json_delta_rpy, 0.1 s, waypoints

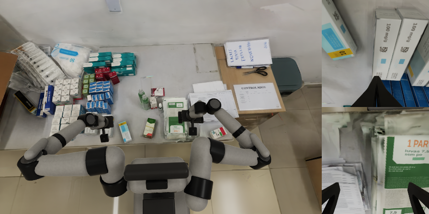R 314 -179 146, 1 1 -100, 1 100 1, 89. L 322 304 109, 25 3 -97, -8 100 1, 0. Camera -41 -17 1161, 40 0 -91, -2 -100 -1

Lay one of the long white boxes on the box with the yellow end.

{"left": {"position": {"x": 5.4, "y": 8.2, "z": -13.2}, "rotation": {"roll": -0.1, "pitch": 1.6, "yaw": -1.5}, "grip": 0.02}}
